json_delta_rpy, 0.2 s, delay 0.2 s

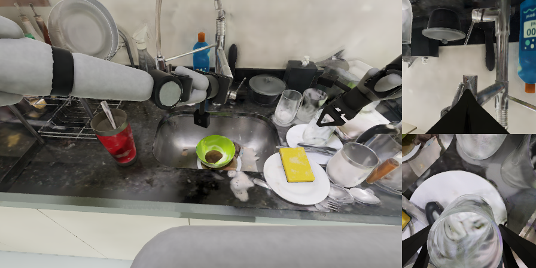R 535 -331 106, 28 26 -92, 67 -74 -1, 68. L 568 4 210, 79 -44 -42, 48 87 -1, 0. Base. Camera 62 60 529, 69 1 -72, 0 -100 -1

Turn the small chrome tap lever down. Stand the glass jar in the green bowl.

{"right": {"position": {"x": 1.1, "y": -0.7, "z": 2.7}, "rotation": {"roll": 0.1, "pitch": -0.2, "yaw": 0.1}, "grip": 0.29}, "left": {"position": {"x": -0.5, "y": 0.7, "z": -1.6}, "rotation": {"roll": 0.1, "pitch": -0.2, "yaw": 0.0}}}
